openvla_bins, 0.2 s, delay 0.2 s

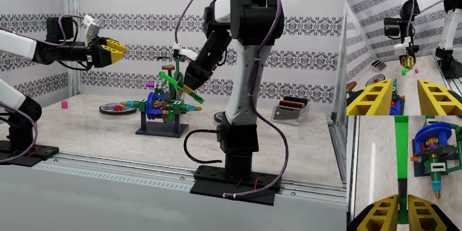R 45 -76 1127, -47 76 44, 30 -33 89, 9. L -149 -179 1116, 99 4 -12, -13 50 -86, 30. Camera 398, 1 -96 -27

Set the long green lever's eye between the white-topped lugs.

117 125 129 131 120 127 0 128 128 128 128 128 128 82
